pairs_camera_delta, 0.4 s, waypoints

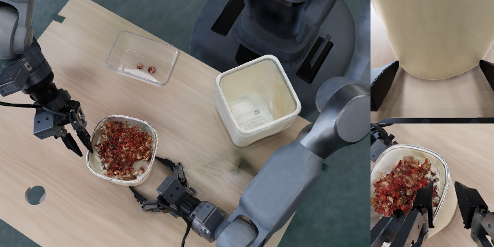R -216 58 992, 40 77 50, -91 29 29, 27. L -102 117 1112, -74 -47 48, 63 -74 25, 94. Camera 1103, 0 -31 -95

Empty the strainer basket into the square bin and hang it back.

R: position x=+7 y=+15 z=+10 rotation rx=-0.1 ry=-0.2 rz=-0.3 grip=+1 | L: position x=+0 y=+0 z=+0 grip=-3
